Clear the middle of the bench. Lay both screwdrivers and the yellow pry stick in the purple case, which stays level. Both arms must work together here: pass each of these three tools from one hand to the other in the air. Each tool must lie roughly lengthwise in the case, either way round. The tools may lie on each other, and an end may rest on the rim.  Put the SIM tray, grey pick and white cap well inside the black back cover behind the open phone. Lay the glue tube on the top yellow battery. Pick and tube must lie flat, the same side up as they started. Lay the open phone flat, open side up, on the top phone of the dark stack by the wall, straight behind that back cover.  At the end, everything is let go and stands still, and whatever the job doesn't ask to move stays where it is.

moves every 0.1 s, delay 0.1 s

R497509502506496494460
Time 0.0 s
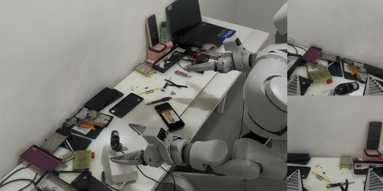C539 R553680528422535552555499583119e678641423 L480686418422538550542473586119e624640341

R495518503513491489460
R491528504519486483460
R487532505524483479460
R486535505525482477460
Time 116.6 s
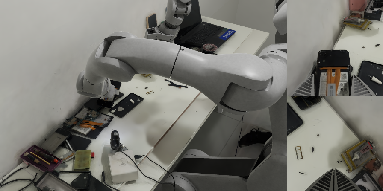C539 R512705559475595521481474595000e604589545 L460714522509568573596513476066e491594416

L498503502
L501502501e498503496
L502501500e497502496
L499503497
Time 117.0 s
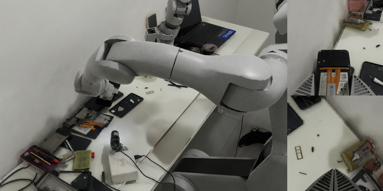C539 R512705559475595521481474595000e604589545 L460714523510567573596513475066e491596416

L501504498
L501503499
L501502500
hold
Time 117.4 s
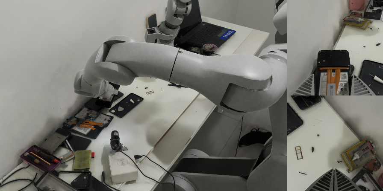C539 R512705559475595521481474595000e604589545 L460715522510568573596512476066e490596416

hold
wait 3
L498502501499500500500
L497504502498500499500
L497507503496501497500
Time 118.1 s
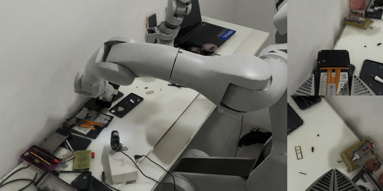C539 R512705559475595521481474595000e604589545 L459715523510569572596512476066e491597417

L497509503495501497500
L496510503495500497500
L497511503494500497500
L496511503494500497500
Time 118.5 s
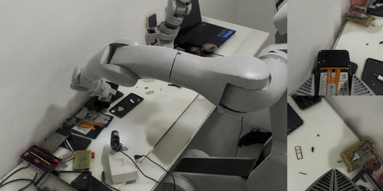C539 R512705559475595521481474595000e604589545 L457719524513573567597505475066e494602421

L497511503495500497500
L498510502496500498500
L500510501497501498500
L501507501
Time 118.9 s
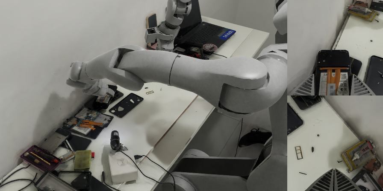C539 R512705559475595521481474595000e604589545 L455722525516576563597501475066e498609426

L502506500
L502504500
L501502500
L501502500
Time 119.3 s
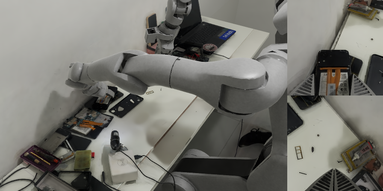C539 R512705559475595521481474595000e604589545 L455723525516576563597501474066e500613428

L502501499
Le498496498
hold
L498501498
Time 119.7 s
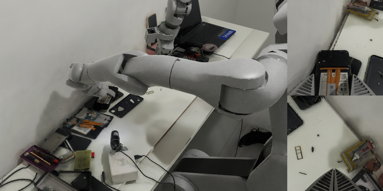C539 R512705559475595521481474595000e604589545 L456723525516576563597500474066e500614428

hold
hold
hold
hold
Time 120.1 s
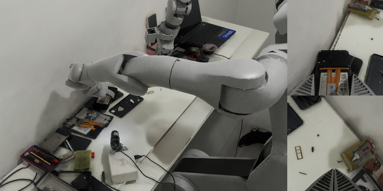C539 R512705559475595521481474595000e604589545 L455723525516576563597501474066e500614427

hold
hold
L500501500
hold
hold
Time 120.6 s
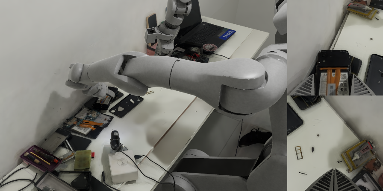C539 R512705559475595521481474595000e604589545 L455724525516576563597500474066e500614427

hold
hold
R499500496502497501500 L500500500500500500509
R498501492503494502500
R497502486505491502500 L500500500500500500514
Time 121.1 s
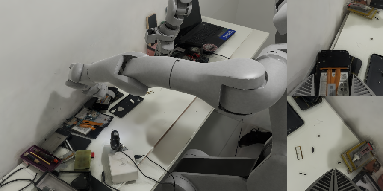C539 R512705558473594522478472593000e605589545 L455724525516576562597500474066e500614428

R495501483507489503500
R495502481508488503500 L500499500500500500510
R495502480508488503500 L500498500
R495502480507488503500 L500496500
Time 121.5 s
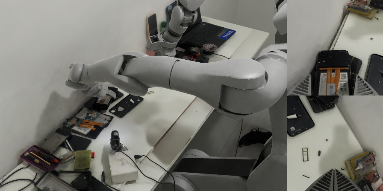C539 R510706551466590528465461585000e606590545 L456724525517576562597500474079e499614427

R495503480507487502500 L498494500
R495503480507487502500 L498492500
R496503479507488502500 L498490500
R497504479507488503500 L500485498
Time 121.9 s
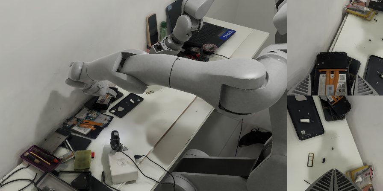C539 R507706544457585530453451573000e606590545 L456721525517576562597500474079e498609426

R497505479508488503500 L502482496
R497506478507488502500 L504477488
R497506478507487502500 L505474481
R497505479507487502500 L503474471
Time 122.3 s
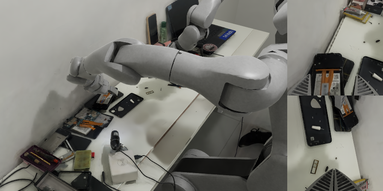C539 R505708537448580531444441558000e603591545 L459715520517577562597499474079e494597420

R497505479507488502500 L501476465
R496504479508488502500 L498475460501497501500
R498505479508488501500 L495473460501496501500e487464452
R499506481507489501500 L490469458501494500500e489466447
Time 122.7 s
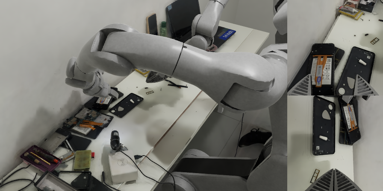C539 R503708529440574530438433541000e599592544 L460708505515577562597501476079e489582406

R499505484506490501500 L484470454501491500500
R500504488505492501500 L482469454501490500500
R500503491504494501500 L483466456501491500500
R502503495502497500500 L484469461501492501500e504481444
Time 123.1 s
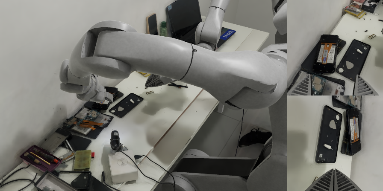C539 R501709524435571528436429529000e596593543 L455698485508577563599499488079e488572387

R502502499 L486471467501492501500e505488444
R502501501 L489480473501493500500
R502501500 L491485481501495500500
L495491491
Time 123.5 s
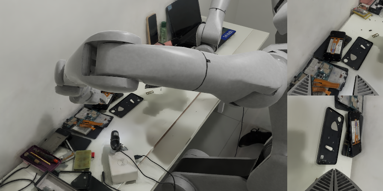C539 R502710523435571528435429529000e595594543 L451690474502577564600500496079e489567371

L498495497e501501491
Le500503494
hold
hold
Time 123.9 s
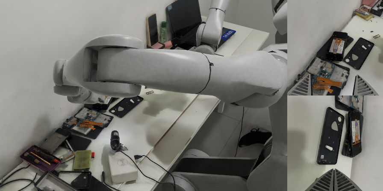C539 R502710523435571528435429528000e596594544 L450689473502577564600501497079e490567368

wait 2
Re509511503
Re517523506
R502502501e522531507
R503503502e523533505
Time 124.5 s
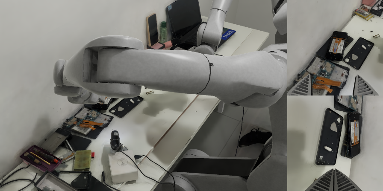C539 R501709523435571528435429528000e600600545 L450689473502577564600500497079e490567368

R502501503e524535504
R502500505e526538502
R503500507e528541500
R504500509e529542498
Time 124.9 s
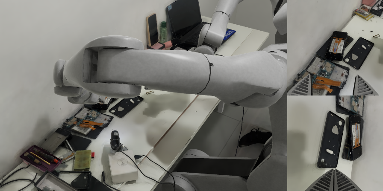C539 R501710521434571526435429528000e606611545 L450689473502577564600500497079e490567368

R504499510e529542496
R504499511e529541494
R505499512501503500500e529541492
R504497512501503500500e530541489
